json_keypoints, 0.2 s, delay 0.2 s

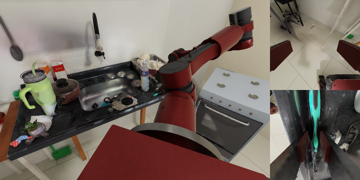R 132 -830 28, 13 -11 -99, 74 -64 17, 23. L 470 417 -130, 76 -1 -65, 0 -100 2, 92. Base. Head -69 37. Camera 52 -54 606, 28 -75 -60, -93 -36 1
{"right": {"points": [116.2, -816.4, 146.1, 115.6, -816.2, 24.2, 147.7, -844.0, 31.6]}, "left": {"points": [378.8, 418.3, -51.3, 469.8, 361.2, -128.7, 469.8, 472.9, -130.5]}, "base": [0.0, 0.0, 0.000], "head": [-1.200, 0.650]}

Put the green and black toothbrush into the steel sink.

{"right": {"points": [117.4, -817.0, 139.7, 119.2, -818.8, 18.3, 146.8, -842.6, 24.7]}, "left": {"points": [378.9, 418.3, -51.3, 469.8, 361.0, -128.6, 469.9, 472.8, -130.5]}}
